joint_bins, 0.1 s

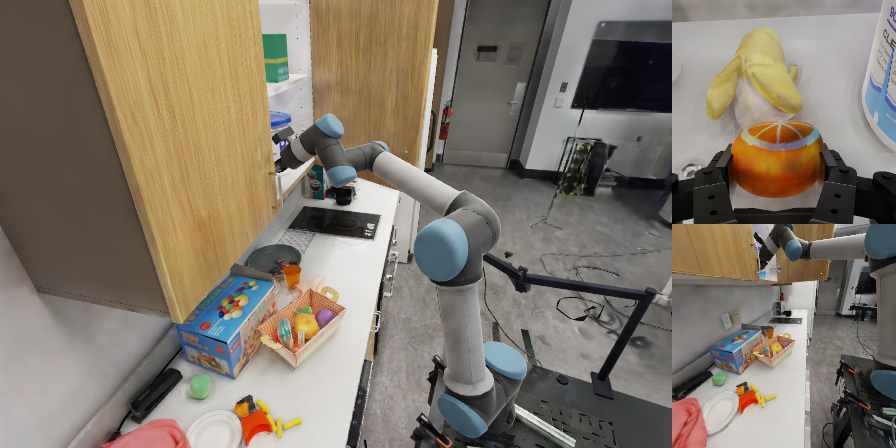R joints -216 -72 62 -127 -66 -20, 747 -253 756, 78 -6 -62, -9 -100 -1, 46. Camera 282 697 1168, 21 -84 -49, -97 -24 0

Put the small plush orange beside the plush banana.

128 129 131 124 128 128 19
